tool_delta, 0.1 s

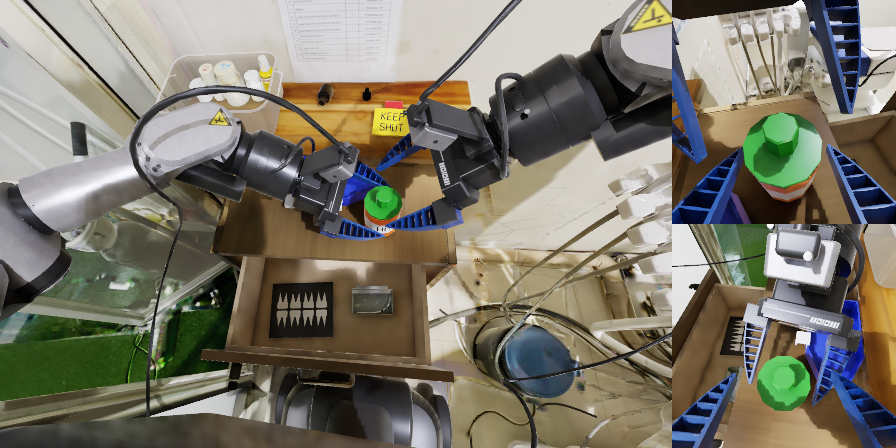R 47 377 213, -75 66 -5, -8 -1 100, 94. L 34 431 212, 86 46 -22, -24 0 -97, 81. Camera 444, -8 91 40, 100 9 0

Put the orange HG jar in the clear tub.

R501499508500501501499 L500500500500500500502
